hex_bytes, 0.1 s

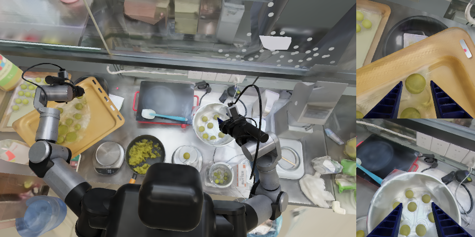R 231 910 353, -31 64 70, 90 -2 43, 49. L -537 1003 522, -13 86 50, 97 0 25, 47. Camera 1195, 1 94 35, 100 -2 0

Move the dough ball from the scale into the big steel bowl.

8136DB8AD8A07AA736882800800800800800800891
